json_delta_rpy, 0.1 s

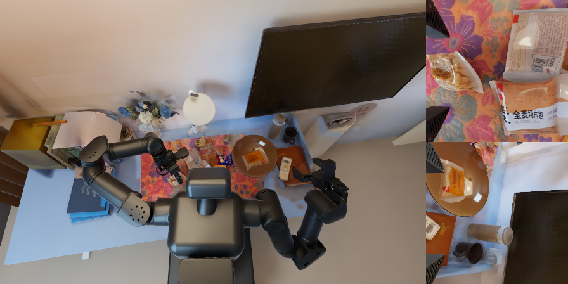R 271 -454 275, 76 30 -58, 38 -93 2, 108. L 275 197 75, 0 1 -100, -82 -57 -1, 96. Camera -154 -27 1282, 47 1 -88, 0 -100 -1

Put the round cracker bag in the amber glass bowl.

{"left": {"position": {"x": 0.6, "y": -0.8, "z": 0.1}, "rotation": {"roll": 0.0, "pitch": -0.2, "yaw": 0.0}}}
